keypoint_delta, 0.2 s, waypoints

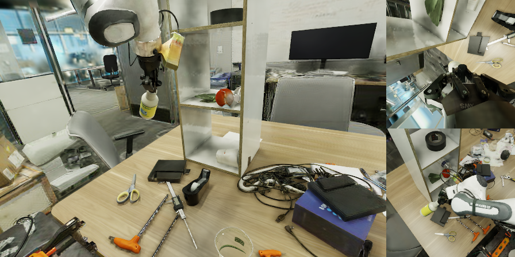R -156 137 711, -11 79 60, -16 58 -79, 31. Camera 563, -3 41 91, 100 7 0

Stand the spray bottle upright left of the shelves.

R480540563504530463526492511
